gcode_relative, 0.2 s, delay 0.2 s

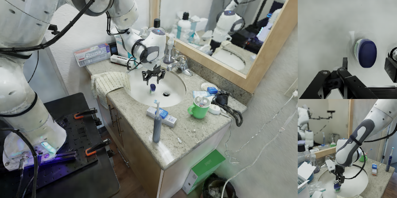R 609 175 -45, 1 12 -99, 96 -29 -2, 65. Camera 170 -516 606, 37 61 -70, 87 -50 2

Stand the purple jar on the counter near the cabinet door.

G91 G1 X0.0 Y-0.4 Z0.0 A0.0 B0.0 C0.0 S63.8
